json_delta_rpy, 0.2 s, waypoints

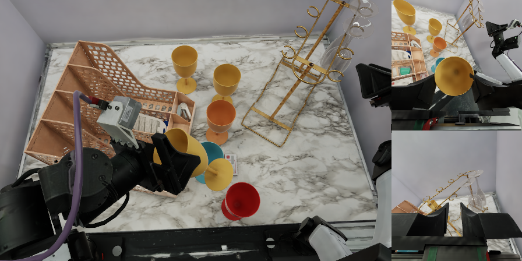R 342 -404 348, 97 17 17, 22 -91 -36, 28. L 165 23 354, 66 -66 -36, -42 -72 55, 84. Camera 17 -9 797, 40 -1 -92, -5 -100 -1

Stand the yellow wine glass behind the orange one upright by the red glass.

{"right": {"position": {"x": 19.9, "y": -23.9, "z": -15.8}, "rotation": {"roll": -11.8, "pitch": -4.5, "yaw": 0.0}}, "left": {"position": {"x": -25.7, "y": 0.4, "z": -31.0}, "rotation": {"roll": 10.5, "pitch": -2.0, "yaw": -4.2}, "grip": 0.49}}
